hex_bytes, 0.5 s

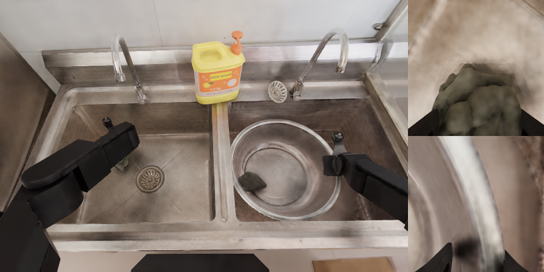R 437 740 297, 17 93 33, 98 -17 -5, 34. L -361 789 391, -41 91 5, 72 29 63, 63. Camera 836, -2 87 50, 100 2 0

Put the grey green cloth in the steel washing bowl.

800800800800800800B5980080080080280B7FE98E
